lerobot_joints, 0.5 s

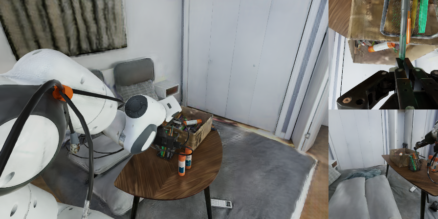R joints 22 -24 -15 -161 11 192 -16, 534 52 167, 78 14 -61, -19 98 -1, 8. Camera -55 -319 603, 72 51 -47, 57 -82 -2
{"j1.pos": 22.2, "j2.pos": -24.5, "j3.pos": -15.1, "j4.pos": -161.4, "j5.pos": 11.0, "j6.pos": 192.1, "j7.pos": -16.3, "grip.pos": 9}

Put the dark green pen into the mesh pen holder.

{"j1.pos": 28.1, "j2.pos": -21.4, "j3.pos": -21.4, "j4.pos": -163.0, "j5.pos": 10.0, "j6.pos": 197.8, "j7.pos": -15.4, "grip.pos": 0}
